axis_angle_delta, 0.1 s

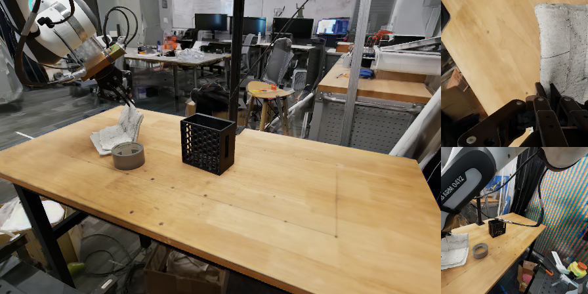R 673 266 128, 40 -31 -86, -69 51 -50, 9. Camera 49 -367 393, 81 38 -45, 44 -90 2

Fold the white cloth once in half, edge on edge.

position: 0.1 0.1 -0.2; rotation: 0.28 0.87 0.41 0.2; gripper: 0.0
